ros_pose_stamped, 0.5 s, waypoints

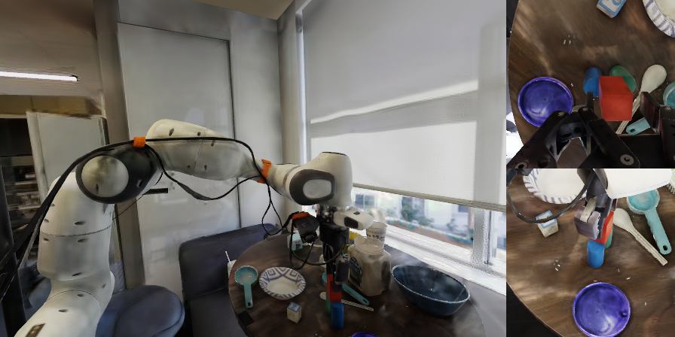R 593 -152 108, -2 1 -100, 50 87 0, 54. Camera 183 -532 471, 44 90 -9, 90 -44 -5
pose: {position: {x: 0.5929, y: -0.1520, z: 0.1076}, orientation: {x: -0.258, y: -0.966, z: -0.001, w: 0.010}}
gripper: {position: 0.0540}

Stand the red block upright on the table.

pose: {position: {x: 0.5920, y: -0.1538, z: 0.1031}, orientation: {x: -0.245, y: -0.969, z: -0.001, w: -0.003}}
gripper: {position: 0.0536}
